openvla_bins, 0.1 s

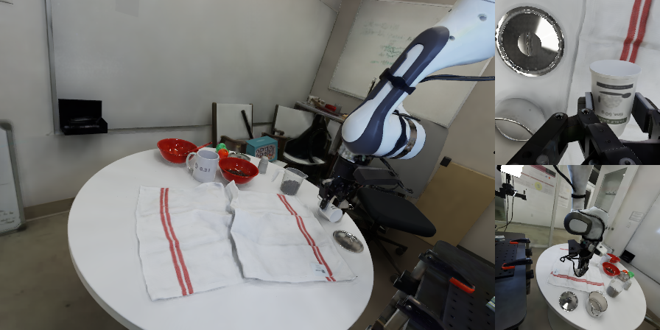R 244 126 755, -26 87 42, -89 -5 -45, 39. Camera 473, 25 -88 -41

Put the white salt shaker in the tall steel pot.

134 126 138 128 128 128 0
